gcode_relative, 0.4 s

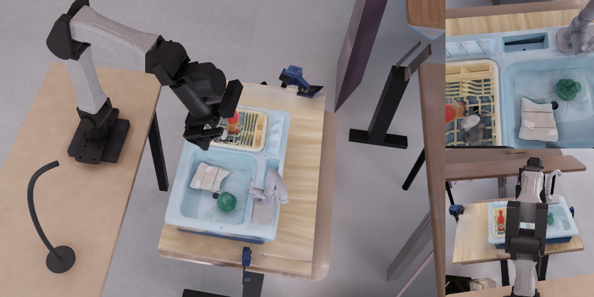R 342 -69 135, 50 -3 -87, -9 -100 -1, 68. Camera 515 -785 1109, -11 57 -81, 98 18 0

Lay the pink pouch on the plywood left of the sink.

G91 G1 X0.9 Y-20.2 Z-20.3 A1.0 B6.5 C-0.8 S60.7
